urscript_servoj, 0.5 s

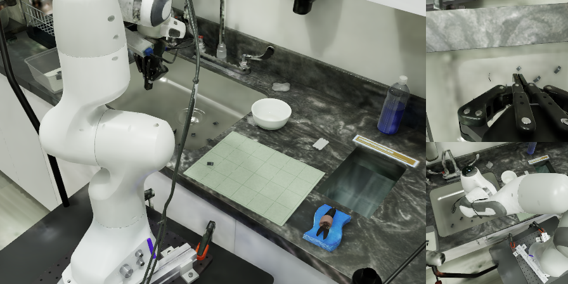R joints 23 2 8 -135 11 133 32, 402 270 105, -14 9 -99, 17 98 6, 5. Camera -439 -544 830, 64 44 -63, 57 -82 1
servoj([0.4030, 0.0288, 0.1319, -2.3600, 0.1927, 2.3150, 0.5598])
rq_move(241)

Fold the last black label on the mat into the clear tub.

servoj([0.5157, 0.4124, 0.2154, -1.8046, 0.1810, 2.1269, 0.6469])
rq_move(255)
